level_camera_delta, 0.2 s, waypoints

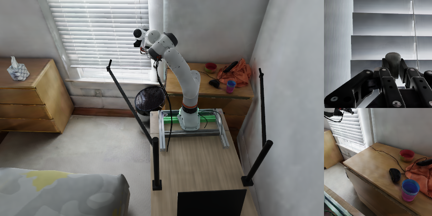R -185 975 1940, 3 52 86, -100 -1 4, 21. Camera 1310, 0 71 71, 100 0 0

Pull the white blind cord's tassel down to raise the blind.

R507509481494502498479
